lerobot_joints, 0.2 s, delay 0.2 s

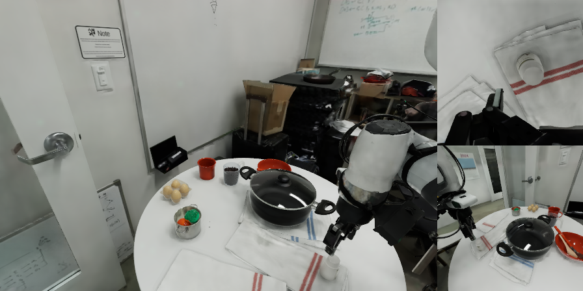R joints 0 41 -3 -141 -41 182 59, 412 32 130, 0 0 -100, 36 93 0, 89. Camera 446 528 617, 53 -72 -45, -80 -60 1
{"j1.pos": -0.2, "j2.pos": 41.0, "j3.pos": -3.3, "j4.pos": -140.6, "j5.pos": -40.5, "j6.pos": 182.5, "j7.pos": 58.7, "grip.pos": 100}

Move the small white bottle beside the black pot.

{"j1.pos": 2.9, "j2.pos": 49.9, "j3.pos": -6.3, "j4.pos": -135.6, "j5.pos": -39.9, "j6.pos": 187.1, "j7.pos": 59.5, "grip.pos": 80}
